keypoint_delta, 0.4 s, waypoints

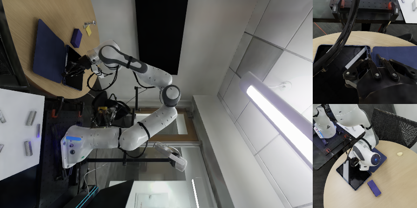R -673 503 -355, -7 81 59, 98 -4 17, 24. Camera 499, -96 -3 -27, 3 -100 0

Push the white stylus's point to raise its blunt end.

R507507450496500498504500500
